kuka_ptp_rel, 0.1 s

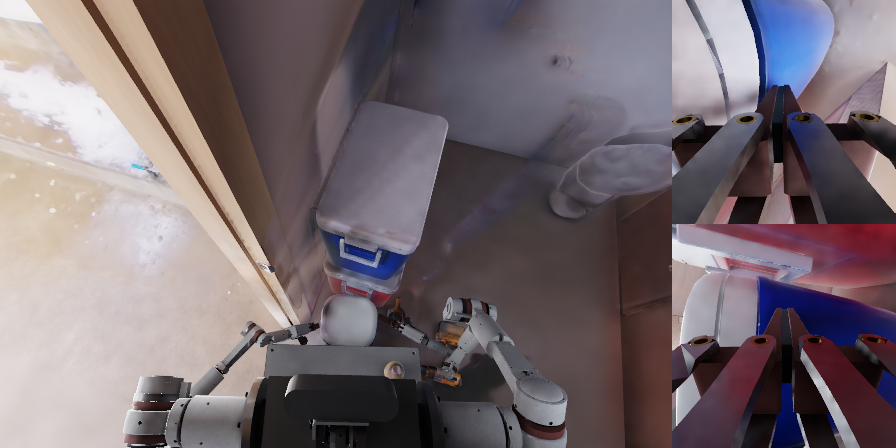R joints -52 88 -82 -57 -62 82 -122, 361 -160 253, 51 83 -24, 7 -32 -95, 0. L joints 88 76 -50 -89 153 -48 -46, 316 112 262, 31 -48 -82, -16 82 -54, 0. Camera 41 -2 1716, 46 3 -89, 2 -100 -2

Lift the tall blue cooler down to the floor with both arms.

R: PTP_REL {A1 -0.14, A2 -0.21, A3 0.33, A4 -0.42, A5 0.29, A6 0.38, A7 -0.33}
L: PTP_REL {A1 -0.14, A2 0.22, A3 0.00, A4 0.14, A5 0.09, A6 -0.15, A7 -0.08}
